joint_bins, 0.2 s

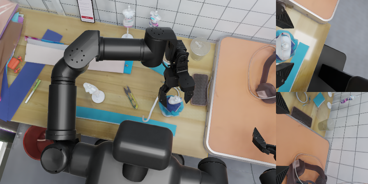R joints 26 -20 -76 -153 -1 74 95, 265 -454 263, 75 31 -59, 36 -93 -3, 108. L joints 75 169 75 -88 43 1 -78, 291 -107 215, -46 -19 -87, -39 92 0, 78. Camera 17 -6 1281, 26 5 -96, 20 -98 0

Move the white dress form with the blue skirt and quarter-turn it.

128 128 128 128 128 128 128 255 130 128 129 128 127 128 128 92
